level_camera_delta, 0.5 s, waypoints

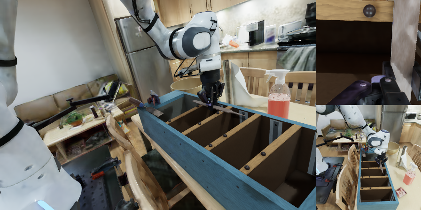R 161 306 585, -1 100 0, 85 1 52, 22. Camera 483, -9 39 92, 97 24 0

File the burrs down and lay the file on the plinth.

R495507508500499500478
